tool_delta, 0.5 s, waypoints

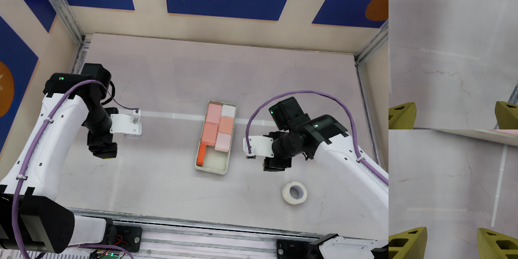R 225 691 203, -16 98 7, 5 -6 100, 42. L -224 644 237, 2 100 -6, 11 -6 -99, 71. Camera 802, 1 92 39, 100 -1 0

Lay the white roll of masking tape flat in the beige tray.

R393436521511506479490 L500500500500500500501
